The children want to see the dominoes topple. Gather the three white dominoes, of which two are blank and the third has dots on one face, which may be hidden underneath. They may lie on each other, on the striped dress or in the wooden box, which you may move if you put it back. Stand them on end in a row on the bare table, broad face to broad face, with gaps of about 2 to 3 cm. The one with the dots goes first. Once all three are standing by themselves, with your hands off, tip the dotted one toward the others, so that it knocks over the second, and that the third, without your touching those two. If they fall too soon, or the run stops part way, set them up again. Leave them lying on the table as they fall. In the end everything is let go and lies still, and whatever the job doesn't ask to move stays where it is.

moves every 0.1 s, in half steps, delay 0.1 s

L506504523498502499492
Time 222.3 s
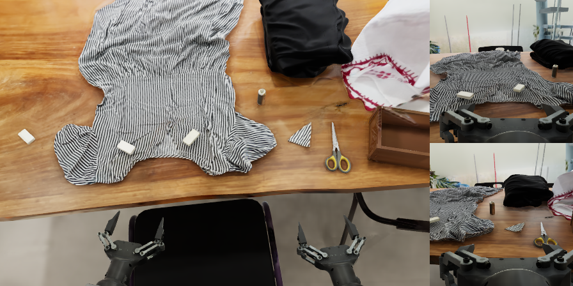C561 R551717325484528595599500516104e569694163 L449714325515525596599499485104e435696163

L513510546495506495492
L519510561495508495487e440536574
L517514564493508498491e429532581
L517514564492510502487
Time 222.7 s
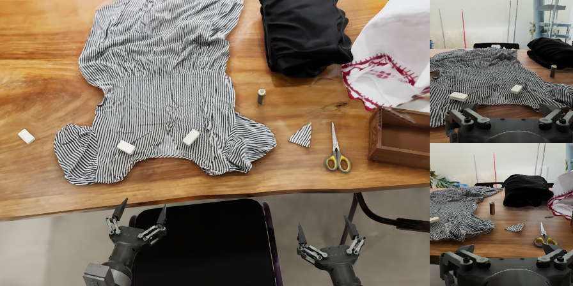C561 R551717325484528595599500516104e569694163 L451715335519528594598495481092e430702173

L518514566492510502491
L518512566494512501487
L518512566492512502491e455516587
L517514564491510504487e452508590
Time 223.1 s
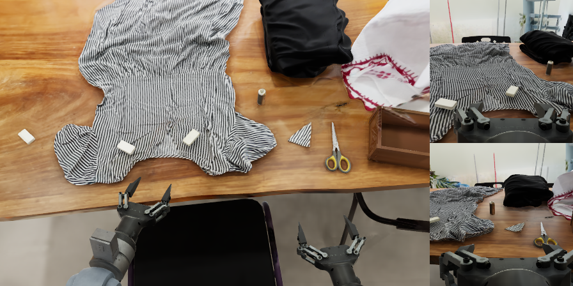C561 R551717325484528595599500516104e569694163 L455718348526533591596495474078e422707191

L517514564493510506491
L519518563491512504487
L519518563491514504491
L518516566491514506487e459488594
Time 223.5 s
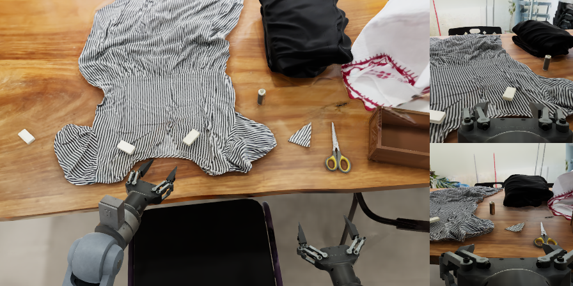C561 R551717325484528595599500516104e569694163 L459720361532539586594496466063e415709209

L519522563490514509491e455480595
L515524562490516511487
L517526555490518509491
L506520535491510506495
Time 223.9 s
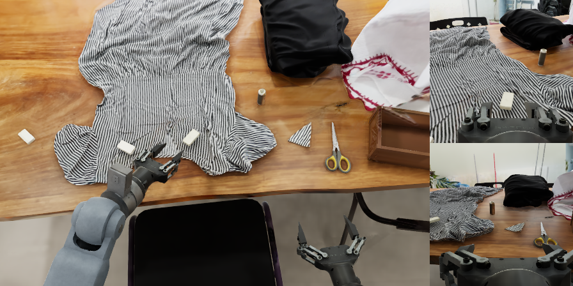C561 R551717325484528595599500516104e569694163 L463723374540546579590499456049e408705227

L505522528492510508500e468470553
L510526524492514508500e460462557
L502522526494514508500
L505520519493510506500
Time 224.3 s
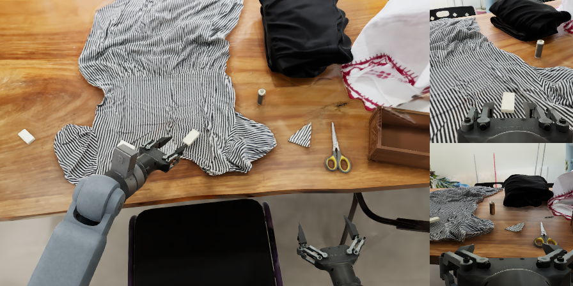C561 R551717325484528595599500516104e569694163 L465727379544553573585501448046e403700239

L501516514495506505500
L502514508497504505500e480478521
L501518504497504503500e476474518
L499518504497506505500
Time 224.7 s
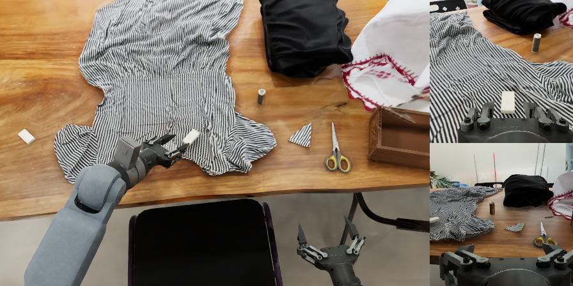C561 R551717325484528595599500516104e569694163 L467730382546556569583501444046e400696245

L499518504497504503500
L499516504497504503500
L501514504e485480514
L500506502e484484510
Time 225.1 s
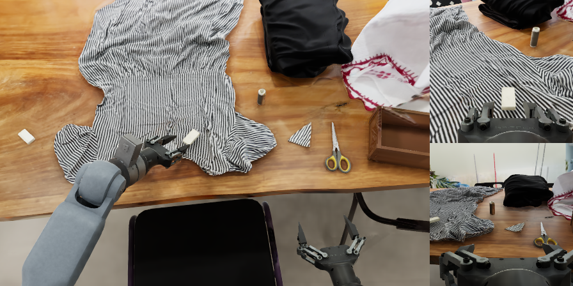C561 R551717325484528595599500516104e569694163 L467732383547558566581501441046e398693248

L496504501
hold
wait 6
L500506502
L503510505
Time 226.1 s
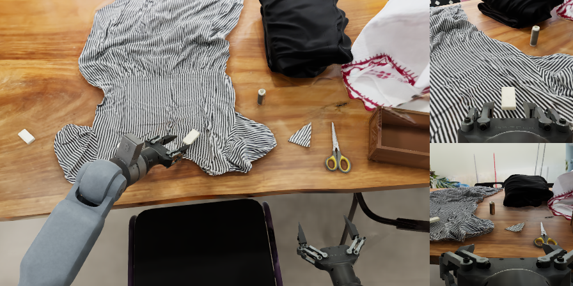C561 R551717325484528595599500516104e569694163 L467733383547558566581502441046e397691249

L505510505
L507508504e493488512
L508510506e489484515
L501508506
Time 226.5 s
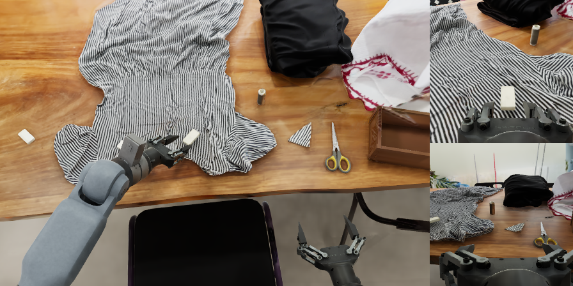C561 R551717325484528595599500516104e569694163 L468735384547558566581501441046e397691250

L503508505
L506510507
L507508504
L507508504e493486514
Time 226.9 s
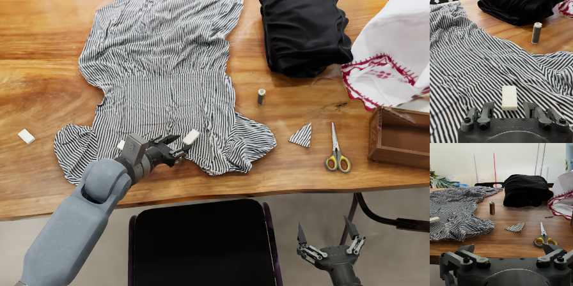C561 R551717325484528595599500516104e569694163 L469737385547559566581502441046e397689252

L506510509e492482516
L501510506
L501508504
L505508505
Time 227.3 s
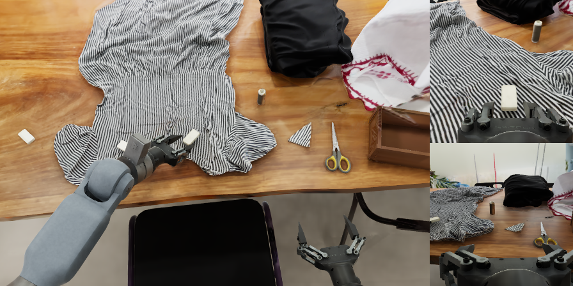C561 R551717325484528595599500516104e569694163 L469739386547559566581502441046e396688254

L508508506
L507508504e495486514
L505506503e491482514
L499506502
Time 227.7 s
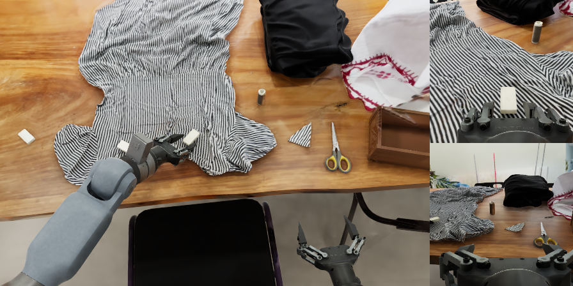C561 R551717325484528595599500516104e569694163 L471739388548558566581501441046e396687256

L498506500498500500468
L498504499498500500468
L499506496498500500477
L499504496498500500490e495492503
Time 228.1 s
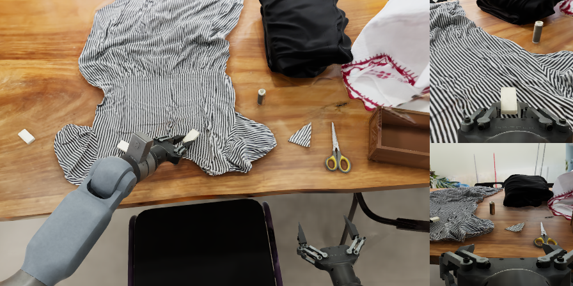C561 R551717325484528595599500516104e569694163 L471739388547558566581502441025e395685257

L500504498498500500490e495492503
L500504498500500500490
L501504498
hold
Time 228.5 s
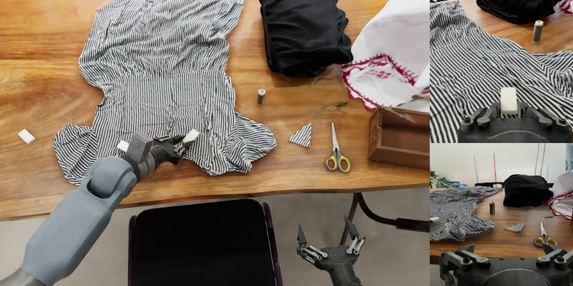C561 R551717325484528595599500516104e569694163 L471739388547558566581501441025e395685257

L500500500
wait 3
L500476500500502502490
L500454500502504501490
L504448501510518506490
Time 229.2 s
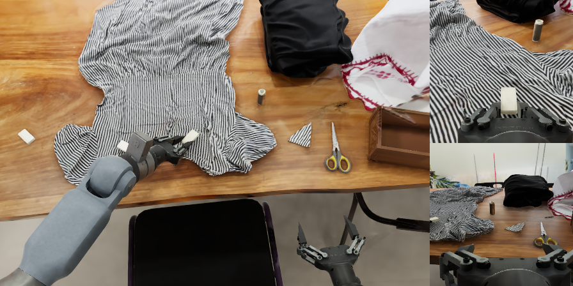C561 R551717325484528595599500516104e569694163 L470738387547560565580502440025e394684257

L510454500515530511490
L506464499518532516490
L505470495518530516490
L508470490520530516490e476460512
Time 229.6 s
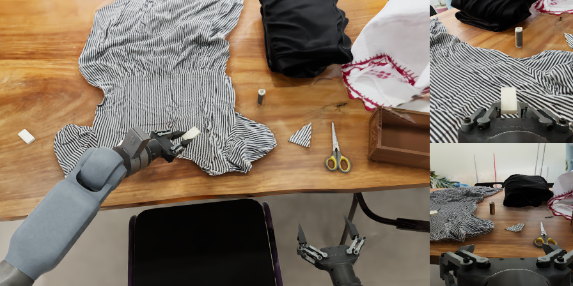C561 R551717325484528595599500516104e569694163 L472731386554558560566515426025e390677260

L508470490521530518490e478462510
L511472485521530518490
L517468484520530516490
L512474483521530518490
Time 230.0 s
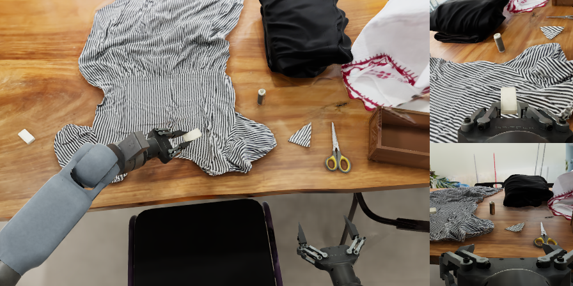C561 R551717325484528595599500516104e569694163 L473728383559558556546533417025e386671261

L513472485523530517490
L510476481525528517490
L510476481525528517490
L509478479524528515490
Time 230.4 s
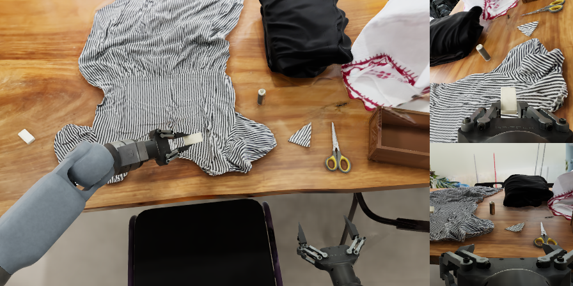C561 R551717325484528595599500516104e569694163 L474725379562558553523551417025e383666261

L508478482524528515490
L504484481525528517490
L506482482525528517490
L504482483524528515490
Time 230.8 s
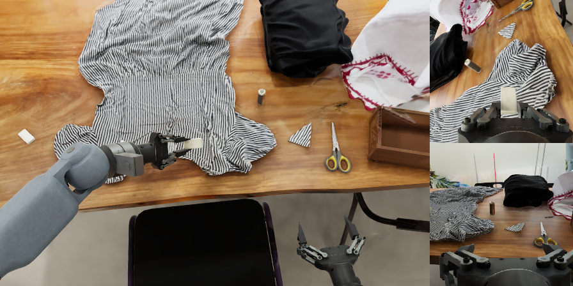C561 R551717325484528595599500516104e569694163 L474723375565558550499566425025e380663260

L504482483524528515490
L500486484524528515490
L501486485526530512490
L497488486526528512490e496500493
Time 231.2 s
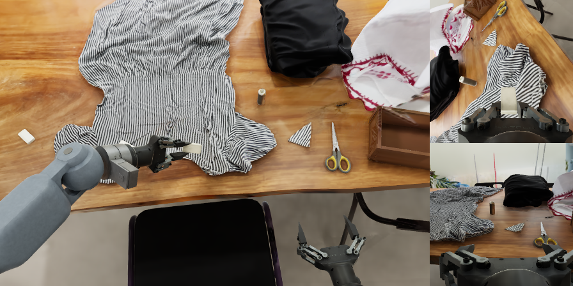C561 R551717325484528595599500516104e569694163 L474722371568557546477576439025e378661259

L491492488524526515490e496500493
L493490489524528513490
L492488492526528512490
L488492493526526512490
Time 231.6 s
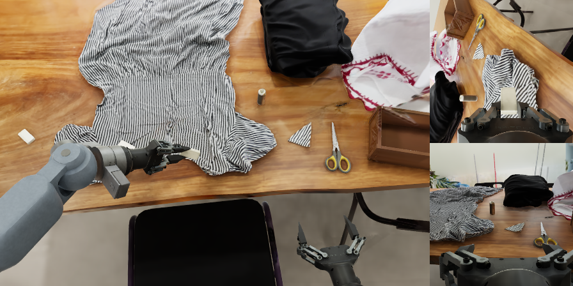C561 R551717325484528595599500516104e569694163 L472722368571557542458582461025e378660258

L489496488524528513490
L489496490524528513490
L486496493524528513490
L486498493522528513490
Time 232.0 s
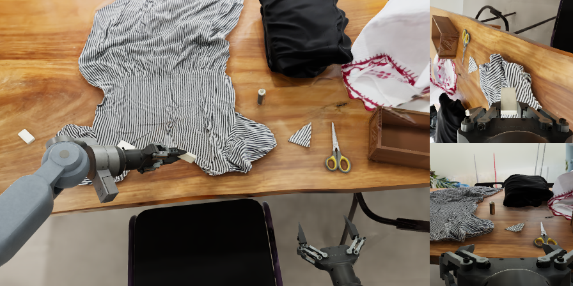C561 R551717325484528595599500516104e569694163 L470722366573557537444581486025e377659258

L486498495522528513490e497474513
L488498495524530513490e498468517
L484500494522530513490
L483502496522528513490
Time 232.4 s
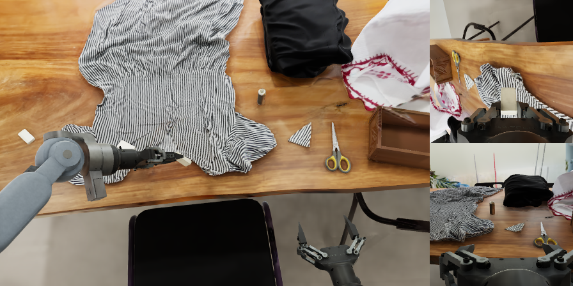C561 R551717325484528595599500516104e569694163 L467723364575559531435575513025e377655260

L485502497522528513490
L488502495520528514490e501462522
L487502497522528513490e502454526
L483502498522530513490
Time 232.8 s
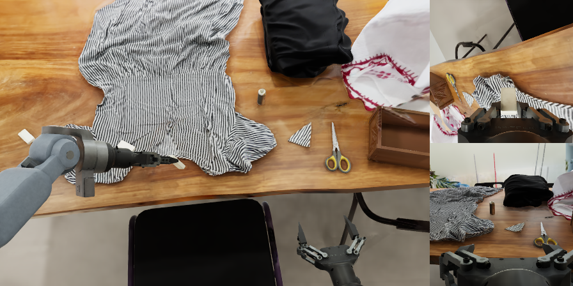C561 R551717325484528595599500516104e569694163 L464725363574562525434564538025e377651263

L485504499520530514490
L488502503520528514490
L488502501522528513490
L488504501522528515490e510468522
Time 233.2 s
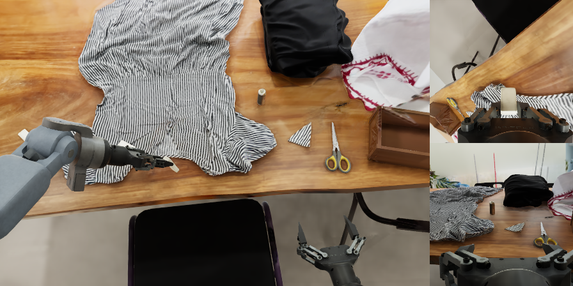C561 R551717325484528595599500516104e569694163 L460727362573566519439550561025e379646267

L490504500520530516490e510466524
L490502500520530516490
L488504503520528516490
L492506502518528516490
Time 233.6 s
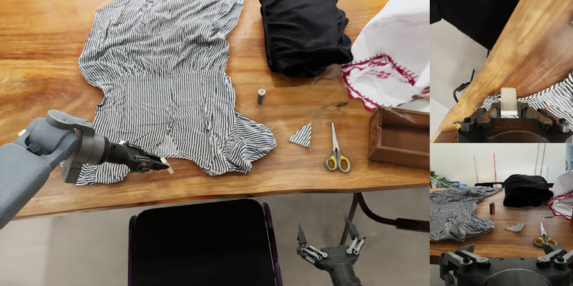C561 R551717325484528595599500516104e569694163 L458729361568572515449532580025e380641271

L497502503520530514490
L497502503520530514490
L492506502518528516490
L499502502520528516490
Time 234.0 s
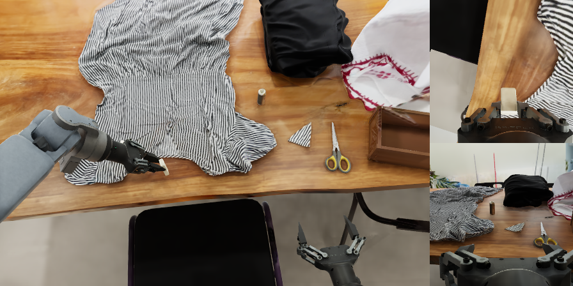C561 R551717325484528595599500516104e569694163 L456731361562577511466514593025e382639273

L500502502520528516490
L506506499511518510490
L510506500505508503490
L504510499503504503490
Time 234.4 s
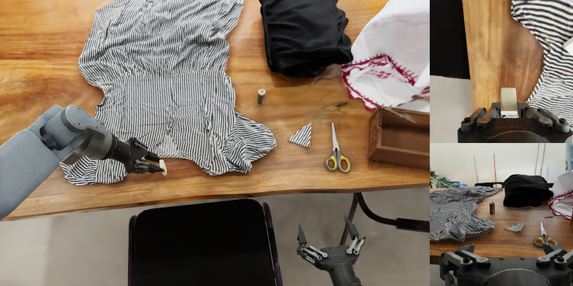C561 R551717325484528595599500516104e569694163 L455733362557581510480501598025e383637275

L500514500503504503490
L504508499
L502504501
hold
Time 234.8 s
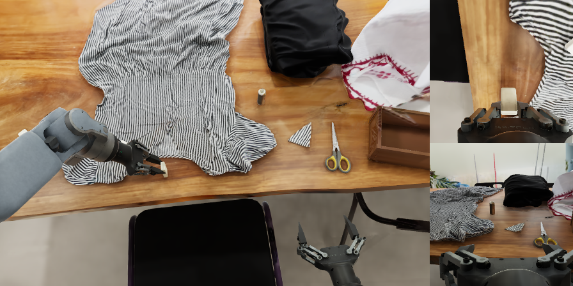C561 R551717325484528595599500516104e569694163 L455735361556582510483500599025e384637276

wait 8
L498500499
L495504495
L495506495
L497508497
L499510496
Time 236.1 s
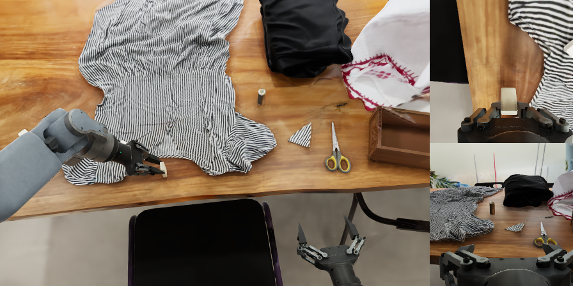C561 R551717325484528595599500516104e569694163 L455736361556582511483499598025e384637276

L498510499
L498510499
L498510499
L500512498
